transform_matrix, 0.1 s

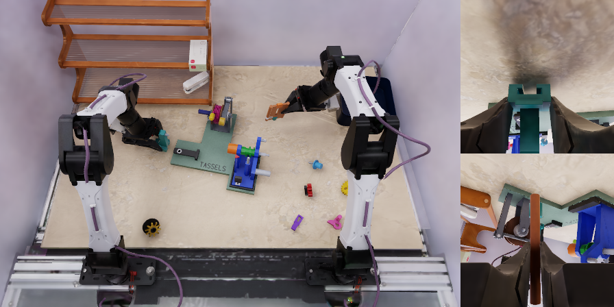R 463 -171 130, 8 50 -86, -95 -21 -21, 9. L 403 235 24, 0 -22 -98, 97 -23 5, 40. Camera -154 12 966, 48 -1 -88, 0 -100 1
right matrix: 0.288 -0.954 0.084 0.463 -0.842 -0.210 0.497 -0.171 -0.456 -0.214 -0.864 0.130; gripper: 0.009
left matrix: 0.233 0.973 0.004 0.403 0.949 -0.226 -0.220 0.235 -0.214 0.055 -0.975 0.024; gripper: 0.040

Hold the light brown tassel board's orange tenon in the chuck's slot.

right matrix: 0.344 -0.934 0.094 0.463 -0.824 -0.252 0.507 -0.166 -0.450 -0.252 -0.857 0.127; gripper: 0.000
left matrix: 0.204 0.978 -0.036 0.388 0.944 -0.206 -0.257 0.230 -0.259 0.019 -0.966 0.030; gripper: 0.000
